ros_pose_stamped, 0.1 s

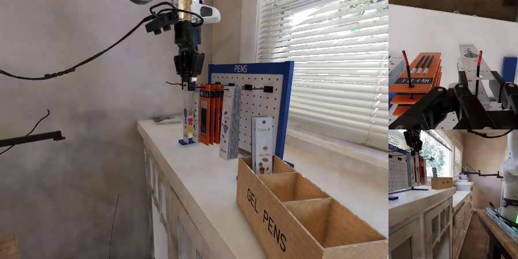R 581 10 226, -1 -1 -100, 22 98 -1, 33. Camera 163 -463 272, 66 70 -27, 73 -68 0
pose: {position: {x: 0.5806, y: 0.0100, z: 0.2262}, orientation: {x: -0.109, y: -0.994, z: 0.006, w: 0.002}}
gripper: {position: 0.0329}

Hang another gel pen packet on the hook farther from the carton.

pose: {position: {x: 0.5852, y: 0.0070, z: 0.2248}, orientation: {x: -0.108, y: -0.994, z: 0.004, w: 0.002}}
gripper: {position: 0.0186}
